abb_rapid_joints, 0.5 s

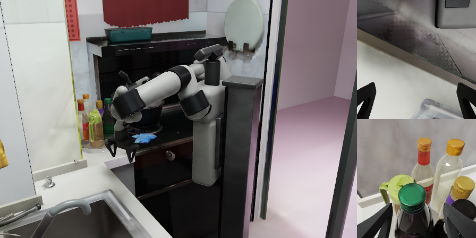R joints -61 59 -62 -110 74 9 -1, 591 -73 262, 70 62 -34, 66 -75 -1, 57. L joints -61 73 -76 -142 -3 56 -57, 356 173 96, 4 -1 -100, -100 3 -4, 89. Torso joints 569. Base. Camera -456 1156 725, 45 -82 -34, -88 -48 0
T_ROB_R: MoveAbsJ [-61.4,59.0,-61.7,-110.4,74.2,8.8,-0.6], vmax, fine, tool0;
T_ROB_R: g_MoveTo 56.8;
T_ROB_L: MoveAbsJ [-60.9,73.3,-76.3,-141.6,-2.7,55.9,-56.7], vmax, fine, tool0;
T_ROB_L: g_MoveTo 89.3;
Set_torso [568.9];
Set_base [0.0,0.0,0.0];

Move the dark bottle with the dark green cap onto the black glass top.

T_ROB_R: MoveAbsJ [-60.2,51.1,-60.6,-104.6,72.1,10.0,0.1], vmax, fine, tool0;
T_ROB_R: g_MoveTo 17.1;
Set_base [0.1,0.0,0.0];
